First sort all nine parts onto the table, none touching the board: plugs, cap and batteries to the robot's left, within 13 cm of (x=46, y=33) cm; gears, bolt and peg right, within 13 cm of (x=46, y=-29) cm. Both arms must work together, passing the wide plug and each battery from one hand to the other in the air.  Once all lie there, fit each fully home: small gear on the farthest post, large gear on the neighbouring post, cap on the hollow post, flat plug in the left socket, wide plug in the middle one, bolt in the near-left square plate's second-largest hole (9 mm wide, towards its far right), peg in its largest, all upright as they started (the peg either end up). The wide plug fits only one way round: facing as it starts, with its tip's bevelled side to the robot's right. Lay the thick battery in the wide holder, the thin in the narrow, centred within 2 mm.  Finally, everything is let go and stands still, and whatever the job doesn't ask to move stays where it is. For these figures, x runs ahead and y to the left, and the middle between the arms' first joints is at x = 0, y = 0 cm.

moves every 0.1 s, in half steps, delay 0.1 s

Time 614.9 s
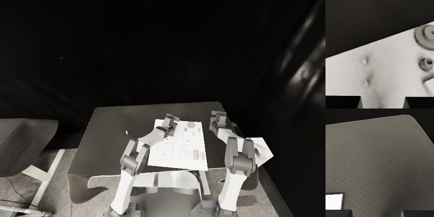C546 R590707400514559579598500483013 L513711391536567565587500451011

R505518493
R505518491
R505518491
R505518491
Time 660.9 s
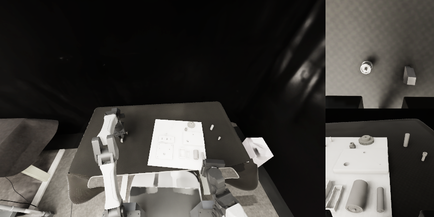C546 R560703328508537593600500492033 L419712376496599512598501519010

hold
hold
hold
hold
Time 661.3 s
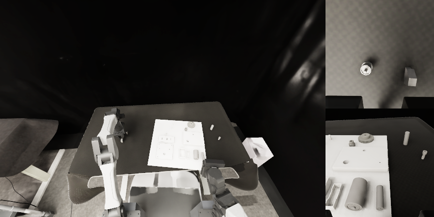C546 R560704328508538592600500492033 L419712376497599513598501519010

R500498502 L498500500498500500520
R501498504 L498500498498500500520
R500500510 L498494498498500500519
R500498514 L498488498
R498498523 L498482498
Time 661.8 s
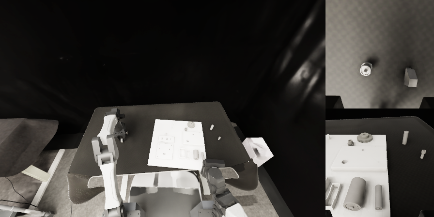C546 R560704328509539592600500491033 L419712376497599513598501519030

R495490531506496501500 L497482496
R495484541511496502500 L499474492
R492478548513494502500 L500468488496500499500
R491472552517494503500 L501456484
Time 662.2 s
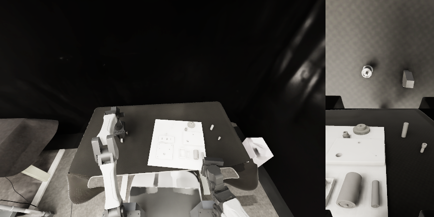C546 R562709329510545589599497490033 L418709378496599516598501519030

R489468557519494505500 L505448479
R490462559521494505500 L511438470496498499500
R488460559521494505500 L516434463496494499500
R487458557523494504500 L529432446496492499507
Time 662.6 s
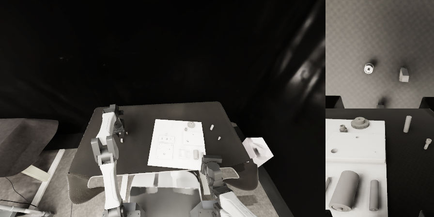C546 R562712332509547588600497491033 L418705378497599516598500518030

R500500500500500500500 L500500500500500500507
R500500500 L500500500500500500500
R501498494 L500504510
R500490488 L505502503
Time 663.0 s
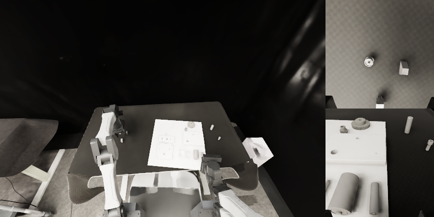C546 R562712333509547588600497492033 L419704376497599514598500519038

R498492490 L504498501
R497496492 L505498503
R499502496 L504498501
L504498501
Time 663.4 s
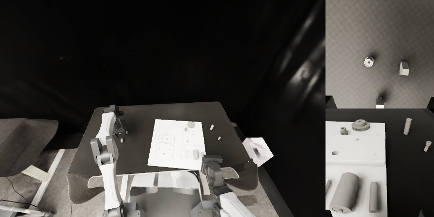C546 R563711332509546588600497492033 L419704376497599514598500519038

L504498501
hold
R498496502
R498494502
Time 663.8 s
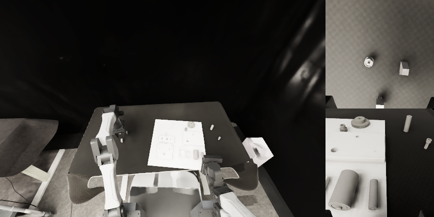C546 R563712331509548588600497492033 L419704376497599514598500519038

R498494502
R499494504
R501492504
R501492504
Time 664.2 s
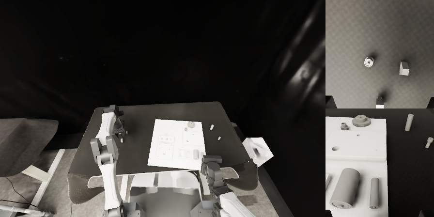C546 R562712331508548587600497493033 L419704376497599514598500519038

R501492504
R501494504
R501494504
R501494504
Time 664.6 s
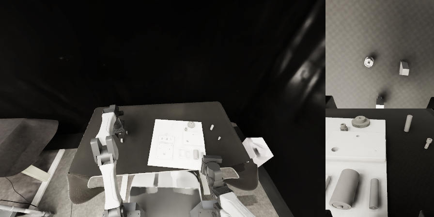C546 R562712331509548587600496492033 L419704376497599514598500519038

R501496504
R501496504 L500500500
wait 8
R500500500
hold
hold
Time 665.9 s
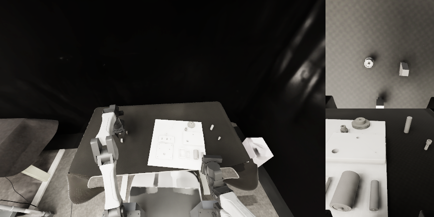C546 R562711332509547588600497492033 L419705377497599514598500519038

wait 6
R498486511508500501500
R493472521515500504500
R493464528521498505500
R489460532523498504500
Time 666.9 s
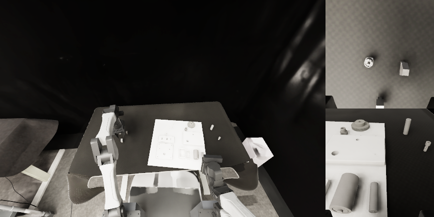C546 R562710333509544589600498491033 L419705376497599514598500519038

R489462532523498504500
R489466528521496503500
R490470526519496503500
R488474524519496503500
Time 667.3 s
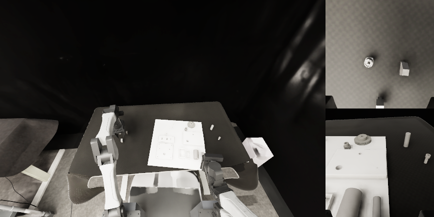C546 R561706337508537593600500491033 L419705376497599514598500519038

R490482522514496502500
R491488520513496502500
R493494517510496500500
R494500515508496501500
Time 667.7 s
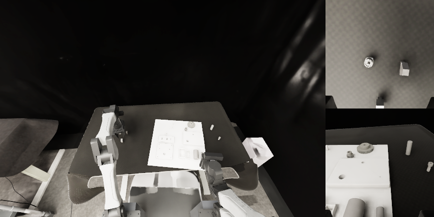C546 R560704340506532595600502492033 L419705376497599514598500519038

R498510511504498499500
R499518506500498498500
R500524502497498496500
R502524498495498497500
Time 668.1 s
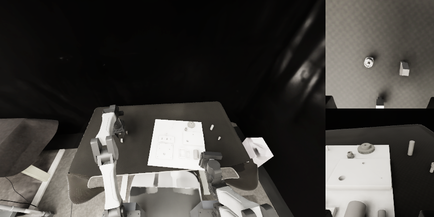C546 R560706342506532594600502493033 L419705376497599514598500519038

R503522495
R503520493495498497500
R503522491493498497500
R502524489493498495500
